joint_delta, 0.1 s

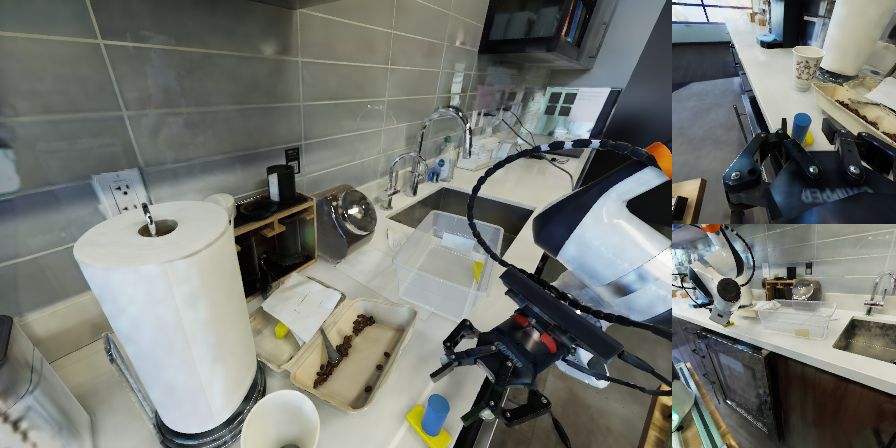R joints 32 -15 -16 -168 105 130 22, 329 260 244, 23 88 -42, 97 -23 7, 56. Camera 252 525 635, 70 -53 -47, -59 -80 2

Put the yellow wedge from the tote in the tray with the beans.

R480311553477293639780499
